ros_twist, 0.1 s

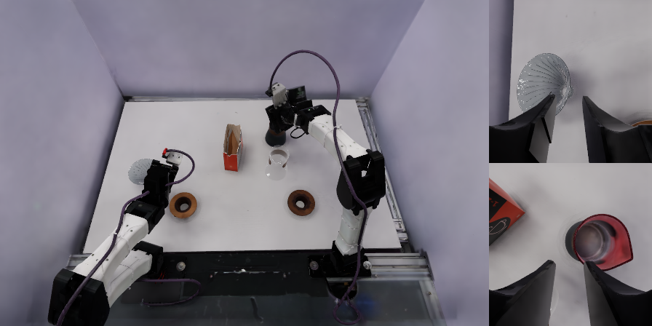R 480 -111 163, 60 42 -68, 60 -80 4, 31. L 287 303 129, 89 18 -42, -5 -88 -47, 28. Camera -164 13 953, 51 -1 -86, -1 -100 0

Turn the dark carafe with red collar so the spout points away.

right_twist: {linear: {x: -0.006, y: 0.020, z: -0.007}, angular: {x: 0.02, y: -0.03, z: -0.64}}
right_gripper: {position: 0.031}
left_twist: {linear: {x: 0.000, y: 0.000, z: 0.000}, angular: {x: 0.00, y: 0.00, z: 0.00}}
left_gripper: {position: 0.029}
